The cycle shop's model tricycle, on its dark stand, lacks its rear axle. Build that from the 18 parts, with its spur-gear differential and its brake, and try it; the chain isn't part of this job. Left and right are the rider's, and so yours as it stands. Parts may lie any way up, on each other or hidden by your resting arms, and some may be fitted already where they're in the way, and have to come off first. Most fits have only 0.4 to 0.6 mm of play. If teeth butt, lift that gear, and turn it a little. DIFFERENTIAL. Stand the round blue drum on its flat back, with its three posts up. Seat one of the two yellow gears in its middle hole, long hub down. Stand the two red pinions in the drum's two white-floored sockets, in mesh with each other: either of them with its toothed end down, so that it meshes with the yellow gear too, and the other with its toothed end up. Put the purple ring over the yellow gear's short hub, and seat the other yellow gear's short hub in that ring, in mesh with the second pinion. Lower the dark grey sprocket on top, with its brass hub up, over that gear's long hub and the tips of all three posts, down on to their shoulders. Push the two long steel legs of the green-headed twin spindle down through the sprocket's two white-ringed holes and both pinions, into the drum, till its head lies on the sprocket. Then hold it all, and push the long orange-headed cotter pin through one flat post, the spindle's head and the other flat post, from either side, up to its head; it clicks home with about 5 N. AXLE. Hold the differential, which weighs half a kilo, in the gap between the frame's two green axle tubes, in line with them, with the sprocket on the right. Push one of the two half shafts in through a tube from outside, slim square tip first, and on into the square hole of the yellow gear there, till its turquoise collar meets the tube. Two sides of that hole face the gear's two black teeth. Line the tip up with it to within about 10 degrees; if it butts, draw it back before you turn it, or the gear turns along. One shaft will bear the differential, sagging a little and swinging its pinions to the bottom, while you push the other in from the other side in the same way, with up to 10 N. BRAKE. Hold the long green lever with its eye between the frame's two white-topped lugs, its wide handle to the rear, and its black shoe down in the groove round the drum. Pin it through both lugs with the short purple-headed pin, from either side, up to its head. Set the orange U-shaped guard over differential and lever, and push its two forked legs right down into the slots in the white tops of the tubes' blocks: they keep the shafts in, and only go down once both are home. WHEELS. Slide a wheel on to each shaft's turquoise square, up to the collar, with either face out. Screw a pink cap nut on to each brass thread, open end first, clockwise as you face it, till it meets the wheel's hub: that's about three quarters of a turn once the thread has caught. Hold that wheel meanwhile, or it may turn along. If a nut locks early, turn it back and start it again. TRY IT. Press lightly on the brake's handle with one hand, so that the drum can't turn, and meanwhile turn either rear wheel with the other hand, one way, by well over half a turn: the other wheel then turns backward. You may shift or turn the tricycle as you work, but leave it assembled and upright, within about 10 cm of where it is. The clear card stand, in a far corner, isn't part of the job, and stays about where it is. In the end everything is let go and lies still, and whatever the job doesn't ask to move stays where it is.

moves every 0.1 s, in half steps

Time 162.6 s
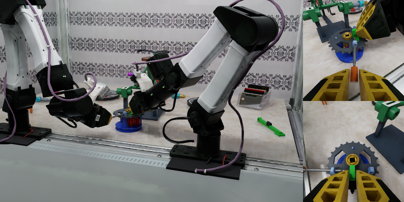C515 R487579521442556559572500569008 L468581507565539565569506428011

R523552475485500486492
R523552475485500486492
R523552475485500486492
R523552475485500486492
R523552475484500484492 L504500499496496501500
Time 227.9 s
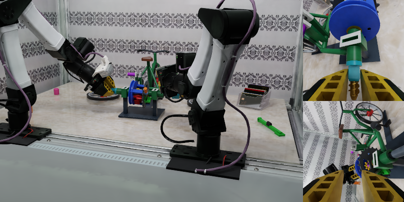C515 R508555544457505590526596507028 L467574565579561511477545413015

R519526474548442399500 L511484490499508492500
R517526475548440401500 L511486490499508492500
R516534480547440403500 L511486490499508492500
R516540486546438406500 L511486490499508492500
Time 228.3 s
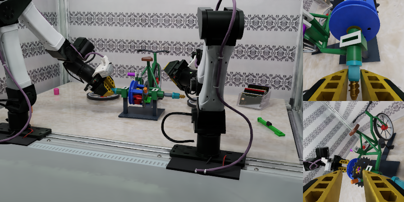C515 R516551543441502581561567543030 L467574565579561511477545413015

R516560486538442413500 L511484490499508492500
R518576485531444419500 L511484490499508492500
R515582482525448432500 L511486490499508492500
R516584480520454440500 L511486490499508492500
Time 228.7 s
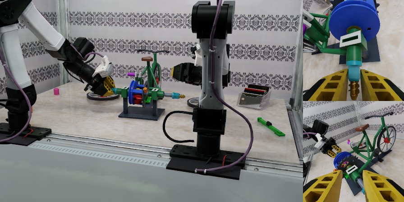C515 R522553545428510568569521570030 L467574565579561511477545413015

R513586476513458451500 L511486490499508492500
R512584475508462457500 L511484490499508492500
R512584473504466463500 L511486490499508492500
R510584469501468466500 L511486490499508492500
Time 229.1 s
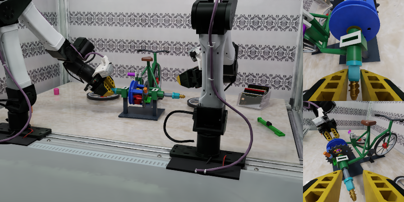C515 R527557547423520560559486580030 L467574565579561511477545413015

R509582465500468468500 L511486490499508492500
R508580463500468468500 L511484490499508492500
R507574459500468470500 L511486490499508492500
R506570458498470471500 L511486490499508492500
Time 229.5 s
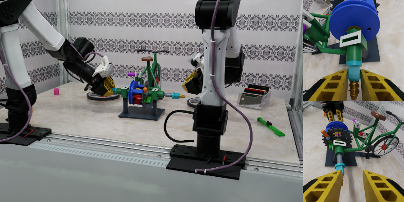C515 R532563549421530554541459582030 L467574565579561511477545413015

R506564458493474475500 L511486490499508492500
R507560459491478480500 L511486490499508492500
R498552456480486492500 L511486490499508492500
R491546455473492503500 L511486490499508492500
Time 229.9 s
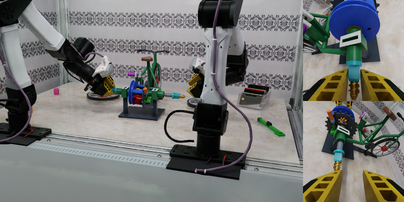C515 R535566550423537552525443578030 L467574565579561511477545413015

R484538455467496509500 L511484490499508492500
R485534457465498514500 L511486490499508492500
R486534458462498518500 L511486490499508492500
R486532458462500518500 L511484490499508492500
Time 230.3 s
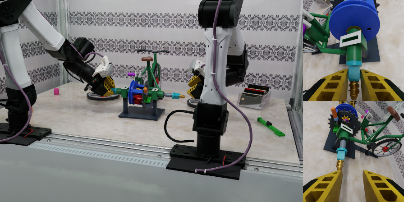C515 R535568549423538550523443579030 L467574565579561511477545413015

R484528461464500517500 L511486490499508492500
R486518465467500516500 L511484490499508492500
R485512469473500514500 L511486490499508492500
R486508473475500513500 L511486490499508492500
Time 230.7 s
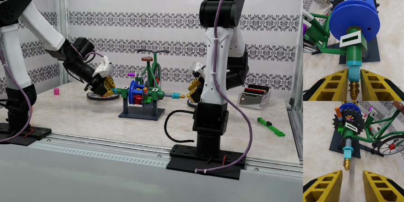C515 R534570547421540547524449583030 L467574565579561511477545413015

R488504479481500511500 L511486490499508492500
R492502482484500508500 L511484490499508492500
R494502487489500506500 L511484490499508492500
R495500491493500505500 L511486490499508492500
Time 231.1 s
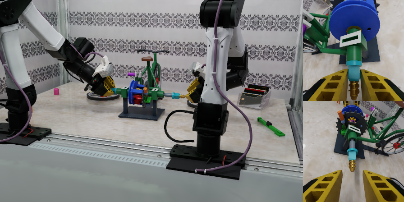C515 R533571545420540545526456586030 L467574565579561511477545413015

R496500495 L511486490499508492500
L511486490499508492500
L511486490499508492500
L511484490499508492500
R492502507 L511484490499508492500
R485504512 L511484490499508492500
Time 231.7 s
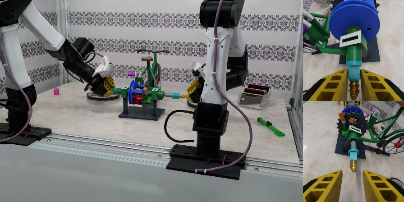C515 R533571544420540544526457586030 L467574565579561511477545413015

R478506516 L511484490499508492500
R474510515 L511486490499508492500
R469514513 L511484490499508492500
R470512512 L511484490499508492500
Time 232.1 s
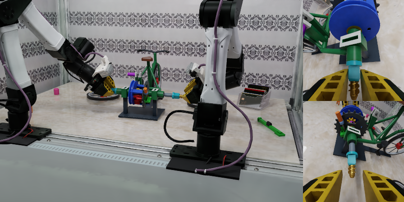C515 R530572546419540544527458587030 L467574565579561511477545413015

R473510514 L511484490499508492500
R476508515 L511486490499508492500
R479506512 L511486490499508492500
R478504510506498498500 L511486490499508492500
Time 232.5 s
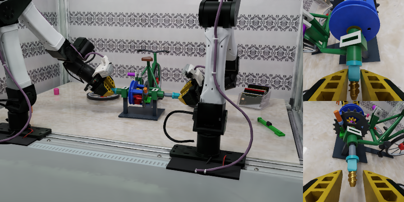C515 R527573548419540544527459587030 L467574565579561511477545413015

R477504508 L511486490499508492500
R477506506 L511486490499508492500
R480508503 L511484490499508492500
R486506503 L511486490499508492500
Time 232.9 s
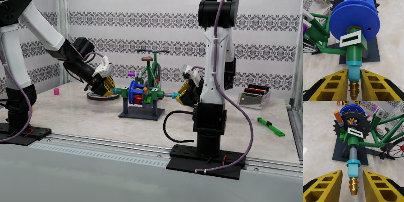C515 R525574548419539543527459587030 L467574565579561511477545413015

R491502503 L511486490499508492500
R490502501 L511484490499508492500
R489502499 L511484490499508492500
R489502499 L511486490499508492500
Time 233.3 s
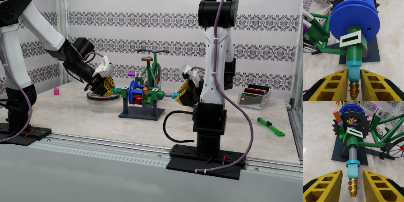C515 R525575548419540543527459587030 L467574565579561511477545413015

R492500501 L511484490499508492500
R497496503 L511486490499508492500
R501494502 L511486490499508492500
R500494500 L511484490499508492500
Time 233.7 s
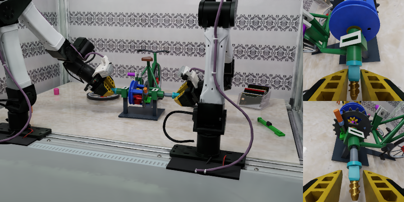C515 R524575549419540543526458587030 L467574565579561511478545413015

R500494500 L511484490499508492500
L511486490499508492500
L511486490499508492500
L511486490499508492500
L511486490499508492500
R500500500498498501495 L511484490499508492500
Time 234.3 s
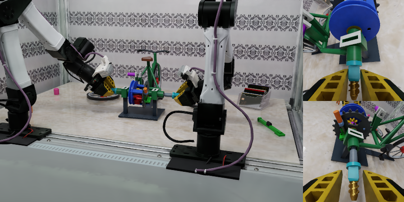C515 R524574549419540544526457587029 L467574565579561511478545413015

R500500500498498501495 L511486490499508492500
R500500500500498500493 L511484490499508492500
R501500502500498500493 L511486490499508492500
R501498502500500500493 L511486490499508492500
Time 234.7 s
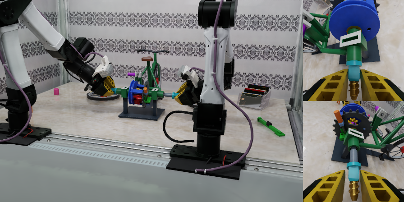C515 R524574549419540544526457587020 L467574565579561511478545413015

R501498502500500500493 L511484490499508492500
R501500502498500501493 L511486490499508492500
R500502500498500501493 L511486490499508492500
R500502500498500501495 L511486490499508492500
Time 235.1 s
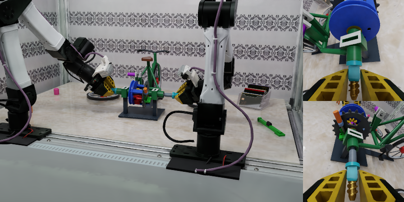C515 R524574549419540544526457586016 L467574565579561511478545413015

R500502500498500501495 L511486490499508492500
R500502500498500501506 L511484490499508492500
L511486490499508492500
L511486490499508492500
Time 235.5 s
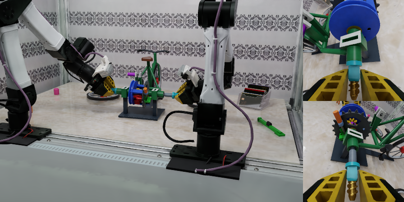C515 R524574549419540544526457587016 L467574565579561511478545413015

L511486490499508492500
L511484490499508492500
L511486490499508492500
L511484490499508492500
L511486490499508492500
R499502496487500500500 L508490493500506494500
R497504492475498502500 L505494496499504496500
R497502492466498501500 L505494496
R497500492466498501500 L505494496
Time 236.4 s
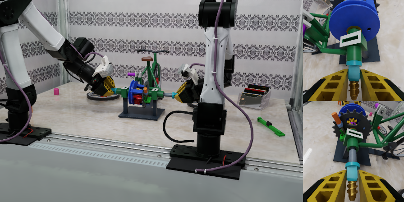C515 R524574549418543538525467591016 L467574565579561511478545413015

R499500492466498499500 L505494496
R499500492466500499500 L505494496
R501500496468500498500 L505494496
R502498499472500497500 L505494496
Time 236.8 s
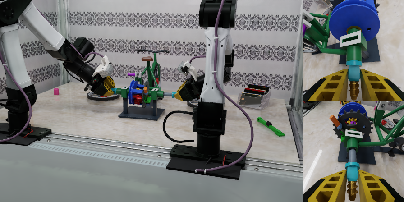C515 R524573549418548530525482595015 L467574565579561511478545413015

R502500499480500498500 L505494496
R502500499489500498500 L505494496
L505494496
L505494496
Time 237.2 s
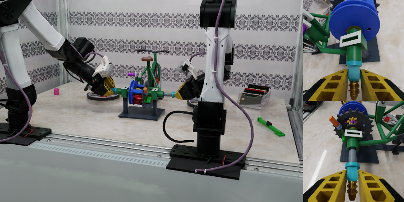C515 R524573549418550527524488596015 L467574565579561511478545413015

L505494496
L505494496
L505494496
L505494496
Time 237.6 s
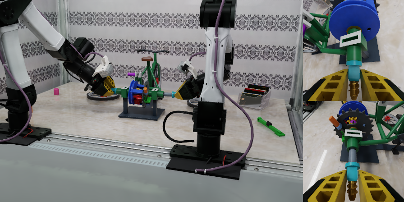C515 R524573549418550527524488596015 L467574565579561511478545413015

L505494496
L505494496
L505494496
R496496501 L505494496
R491494503501498502500 L505494496
R484492503501498504500 L505494496
R480490503502498506500 L505494496
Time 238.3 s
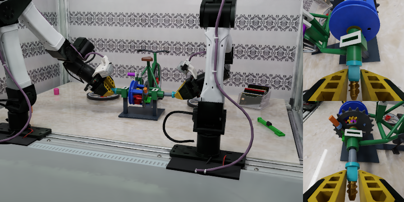C515 R524573549418551526524489596015 L467574565579561511478545413015

R478490503502498506500 L505494496
R476490504504496505500 L505494496
R474490505506496504500 L505494496
R473490507506496504500 L505494496
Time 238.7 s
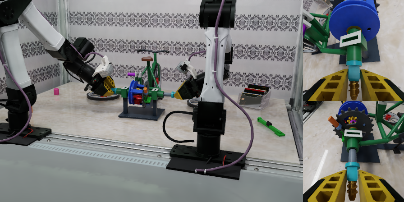C515 R523573549418551526525491596015 L467574565579561511478545413015

R471490508508496504500 L505494496
R473488507508496506500 L505494496
R468488507509496507500 L505494496
R461488505510494509500 L505494496
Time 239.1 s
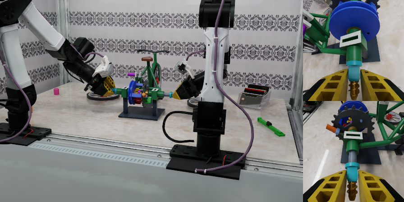C515 R522574549418552525525492597015 L467574565579561511478545413015

R463488504510494509500 L505494496
R461488503510494509500 L505494496
R457488504512494511500 L505494496
R455488505514494510500 L505494496
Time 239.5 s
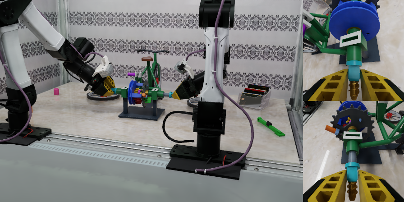C515 R521574549418552526526494596015 L467574565579561511478545413015

R451488504515492512500 L505494496
R447488506515492512500 L505494496
R443488507515490512500 L505494496
R439490506515488512500 L505494496
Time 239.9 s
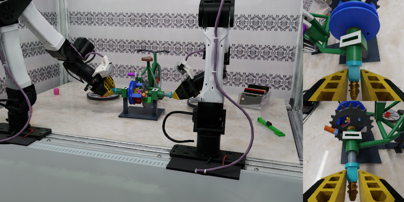C515 R521574549419552528529494596015 L467574565579561511478545413015

R441490506515486514500 L505494496
R441488506515486514500 L505494496
R441488506515486514500 L505494496
R441488506515484514500 L505494496
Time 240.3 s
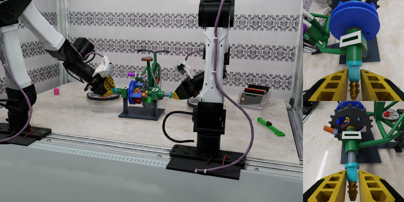C515 R521574549419552528529494595015 L467574565579561511478545413015

R441488506517484513500 L505494496
R441488506517484513500 L505494496
R441488506517484513500 L505494496
R441488506517484513500 L505494496
R452492502515486512500 L505494496
R462494500511488509500 L505494496
R472496499511488509500 L505494496
R478498499509490507500 L505494496
R484498497508492506500 L505494496
R487498498508492506500 L505494496
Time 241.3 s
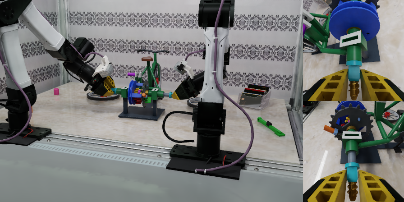C515 R521574549419552528529493596015 L467574565579561511478545413015

R492498501506494506500 L505494496
R498500501506496506500 L505494496
R503500501504498505500 L505494496
R506500500504500505500 L505494496
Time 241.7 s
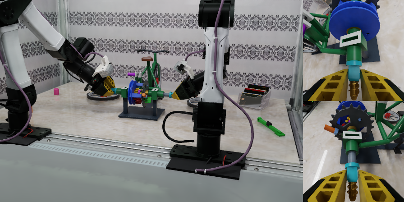C515 R521574549419552528527491596015 L467574565579561511478545413015

R506500500502500506500 L505494496
R504500499502500506500 L505494496
R504500499502500506500 L505494496
R504500499502500506500 L505494496
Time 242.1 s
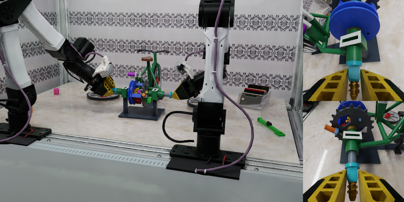C515 R521574549419552527527491596015 L467574565579561511478545413015

R504500499502500506500 L505494496
R504500499500500506500 L505494496
L505494496
L505494496
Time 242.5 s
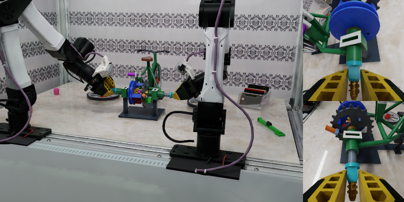C515 R522574549418551527527491596015 L467574565579561511478545413015

L505494496
L505494496
L505494496
R502500499499500498500 L505494496
R503500497 L505494496
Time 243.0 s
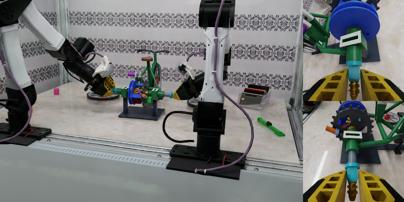C515 R522574549418550527527491596015 L467574565579561511478545413015

R506500498498500494500 L505494496
R508500497497500492500 L505494496
R506498498499500492500 L505494496
R506498500499498492500 L505494496
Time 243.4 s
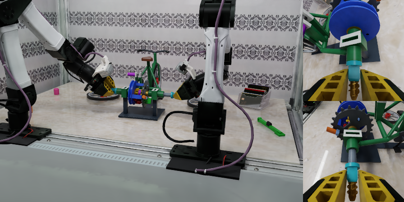C515 R523574549419551527527492596015 L467574565579561511478545413015

R506498500499498492500 L505494496
R504498501499498492500 L505494496
R502500499500500494500 L505494496
L505494496
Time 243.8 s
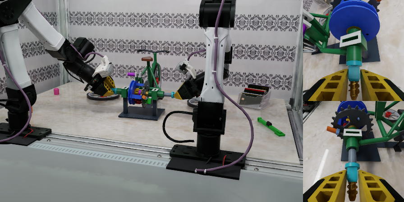C515 R523574549419553526527493596015 L467574565579561511478544413015

L505494496
L505494496
L505494496
L505494496
R498500494485500501500 L505494496
R494500489470500504500 L505494496
R494500489459500510500 L505494496
R493502492452500514500 L505494496
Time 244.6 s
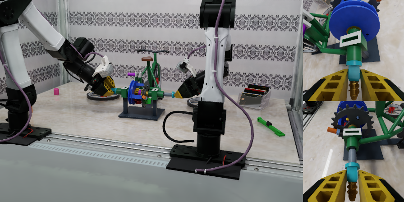C515 R524573549419555520527504596015 L467574565579561511478544413015

R495502491451502517500 L505494496
R497500491451504517500 L505494496
R498502494455504516500 L505494496
R497504499457504515500 L505494496
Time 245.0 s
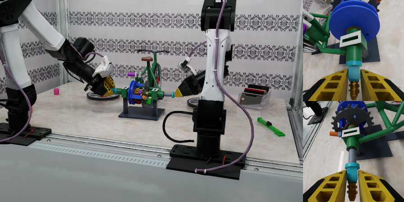C515 R524573548416553509526525593015 L467574565579561511478544413015

R497502499468504511500 L505494496
R497502499480504509500 L505494496
R497502499487504506500 L505494496
R498504501489502506500 L505494496
